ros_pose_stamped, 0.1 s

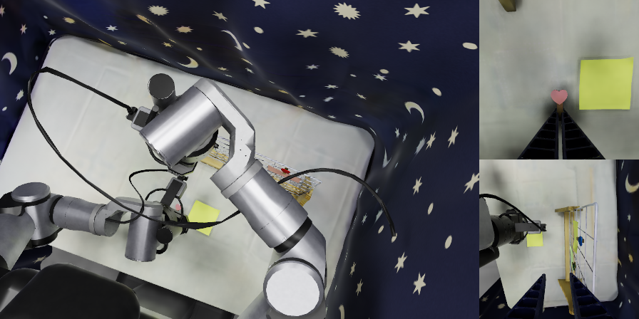R 387 -42 403, 0 17 -98, 100 -8 -2, 31. L 248 2 39, 21 -3 -98, -9 -100 1, 6. Camera 270 -193 1283, 14 6 -99, 34 -94 -1
right_pose: {position: {x: 0.3869, y: -0.0415, z: 0.4032}, orientation: {x: -0.732, y: -0.676, z: -0.057, w: 0.065}}
right_gripper: {position: 0.0313}
left_pose: {position: {x: 0.2476, y: 0.0023, z: 0.0394}, orientation: {x: 0.993, y: -0.045, z: 0.105, w: 0.012}}
left_gripper: {position: 0.0058}

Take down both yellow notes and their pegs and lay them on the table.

right_pose: {position: {x: 0.3867, y: -0.0415, z: 0.4032}, orientation: {x: -0.732, y: -0.675, z: -0.057, w: 0.065}}
right_gripper: {position: 0.0324}
left_pose: {position: {x: 0.2417, y: 0.0044, z: 0.0225}, orientation: {x: 0.996, y: -0.037, z: 0.087, w: 0.004}}
left_gripper: {position: 0.0000}
